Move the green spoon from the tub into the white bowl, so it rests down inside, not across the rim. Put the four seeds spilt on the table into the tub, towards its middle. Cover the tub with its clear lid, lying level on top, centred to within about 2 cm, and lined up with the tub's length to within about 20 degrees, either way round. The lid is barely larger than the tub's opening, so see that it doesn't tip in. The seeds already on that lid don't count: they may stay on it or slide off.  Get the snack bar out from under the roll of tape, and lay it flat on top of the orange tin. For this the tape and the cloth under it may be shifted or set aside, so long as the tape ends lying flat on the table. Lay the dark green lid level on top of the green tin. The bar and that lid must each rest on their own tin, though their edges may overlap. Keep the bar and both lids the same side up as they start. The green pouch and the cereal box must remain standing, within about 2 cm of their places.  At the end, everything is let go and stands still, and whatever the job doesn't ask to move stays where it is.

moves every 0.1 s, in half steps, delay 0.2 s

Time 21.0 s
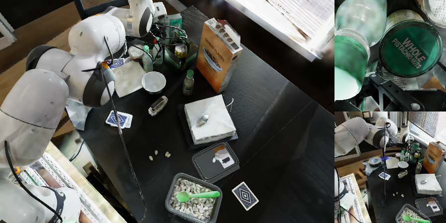C564 R479709455513595528409501541080e436614328

hold
R499502497
R499506497
R498508499
R500510500
R501510503
R502508505
R503506508
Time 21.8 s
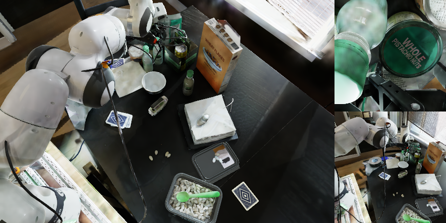C564 R479710455513595527409501541080e436614328

R502504510
R501504512
R501506512
R501506512
R502508510
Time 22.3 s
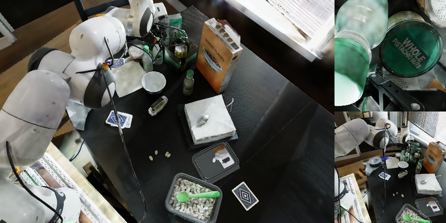C564 R479710455513595527409501542080e436616328

R502508510
R500508509
R501508507
R499510506
R501510507
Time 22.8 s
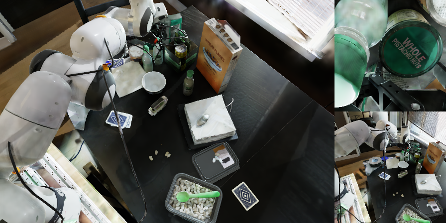C564 R479711456514595527409501542080e436619329

R501510507
R501508507
R499508506
R500506504
R500506504
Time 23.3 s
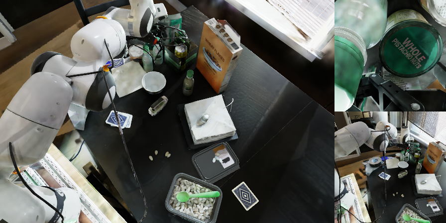C564 R479712456514595527410501543080e435621329

R500506504
R500506504
R500506504
R498504504
R499504502
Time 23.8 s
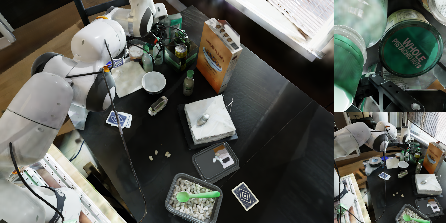C564 R480712457514595527409501542080e435622329

hold
R497500501502500501514
R497500501502500501505
R497500501502502501508
hold
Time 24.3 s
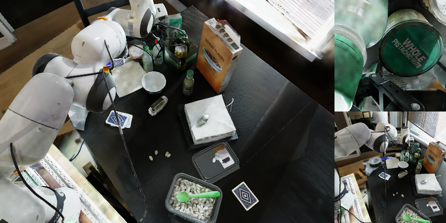C564 R480713457514595527409501541082e435623329

hold
R501494498
R501494498
R500494496
R500496496
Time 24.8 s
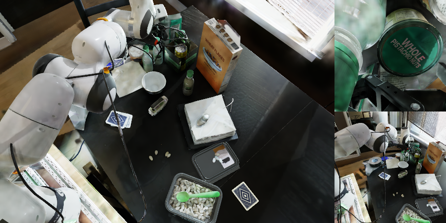C564 R479713457513595528409501541088e435623329

R500496496
R500496496
R499496497
R499496497
hold
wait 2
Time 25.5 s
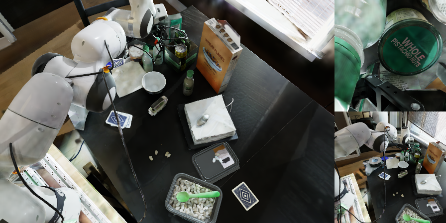C564 R479712457514595528409501542088e435622329

hold
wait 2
R488466483495494502500
R475430468491488505500
R457392455487478505500
R440364448484468506500
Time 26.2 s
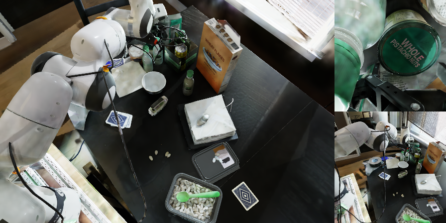C564 R479711457513595527409501542088e435618328

R416368425489456506500
R397384408494448504500
R384408380495442502500
R374430355496440500500
R367464336493438501500
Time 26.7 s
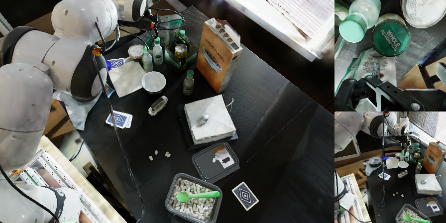C564 R469688452507596527403501524088e436594323

R361492325491438500500
R366534325489436499494
R382546341490436498494
R398546359493436497490
R405542374495436496494
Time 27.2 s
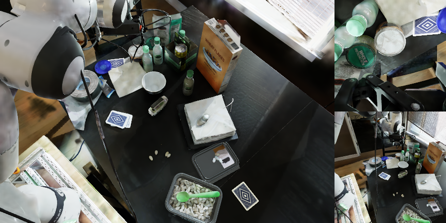C564 R448681428497597524401500489084e435568307

R408538384497436496490
R408536391500436496495
R419538400500436496491
R430542410501434494495
R452556427503448495495
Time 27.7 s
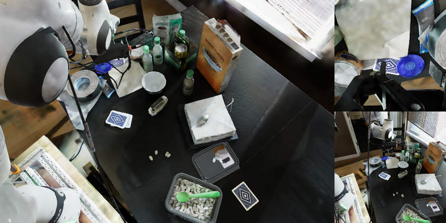C564 R430693402490598514411498454070e433560299

R470572442504462495500
R492584465506476496500
R509596485508484497500
R513586506509488500500
R508574521509492500500
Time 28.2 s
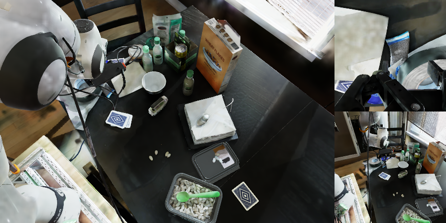C564 R423707383490599508424498435065e434559298

R498546532508492502500
R494522541509494500500
R491504547509494500500
R495498548510494498500
R495496548508494497500
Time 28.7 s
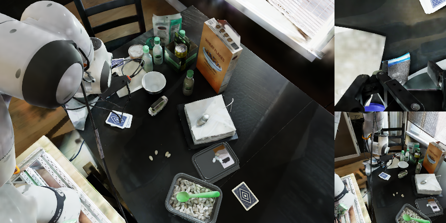C564 R425718378489599509425497434065e437565303

R496498547508494497500
R495500540505496498500
R496504527
R499506515
R502506505
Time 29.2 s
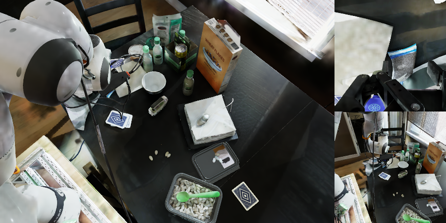C564 R425717383490599511426500433065e437565304

R503502499
R502498496
R500496496
R500496496
R500496496
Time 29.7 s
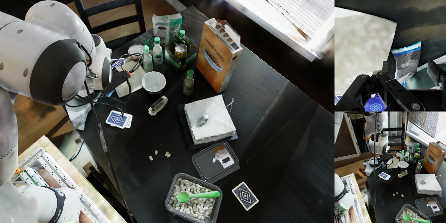C564 R425719385490599512426500432065e437567305

R500496496
R500496496
R500496496
R500496496
R500496496
R500496496
R500496496
R500496496
R499496497
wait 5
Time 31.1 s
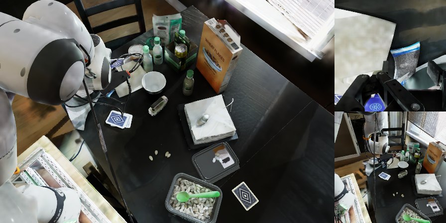C564 R425718384490599512426501432065e437567305

R499516502
R501532503501498503500
R501542503
R503552504
R502550505
R501546507
R499534511
R499526515
R501520516
